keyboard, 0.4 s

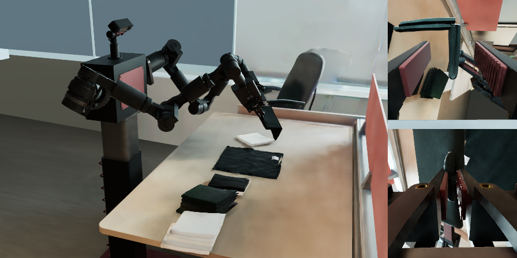R 307 579 1771, 48 77 41, -85 52 2, 9. L 327 559 1876, 20 36 -91, 7 -93 -35, 53. Camera 868, 0 34 94, 100 0 0

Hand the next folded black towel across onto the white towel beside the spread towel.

R> x9 L> d5 f14 s28
